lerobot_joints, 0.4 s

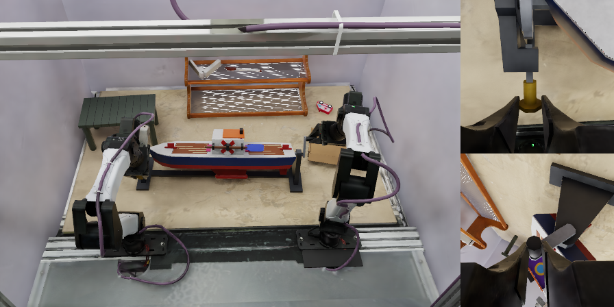R joints -14 71 59 -53 -20 80, 291 -286 171, 46 22 -86, -89 5 -46, 17. L joints -4 51 45 -54 -1 -2, 196 293 126, 49 -2 -87, -5 -100 0, 26. Camera -638 29 1172, 66 -2 -75, -4 -100 0
{"right_j1.pos": -14.3, "right_j2.pos": 71.3, "right_j3.pos": 59.4, "right_j4.pos": -53.2, "right_j5.pos": -19.8, "right_j6.pos": 80.0, "right_grip.pos": 20, "left_j1.pos": -4.1, "left_j2.pos": 50.7, "left_j3.pos": 44.6, "left_j4.pos": -54.0, "left_j5.pos": -0.7, "left_j6.pos": -1.9, "left_grip.pos": 29}

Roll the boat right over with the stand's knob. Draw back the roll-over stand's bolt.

{"right_j1.pos": -14.2, "right_j2.pos": 73.6, "right_j3.pos": 60.9, "right_j4.pos": -53.2, "right_j5.pos": -19.5, "right_j6.pos": 80.4, "right_grip.pos": 0, "left_j1.pos": -3.8, "left_j2.pos": 50.8, "left_j3.pos": 44.2, "left_j4.pos": -59.0, "left_j5.pos": -0.3, "left_j6.pos": -1.7, "left_grip.pos": 0}
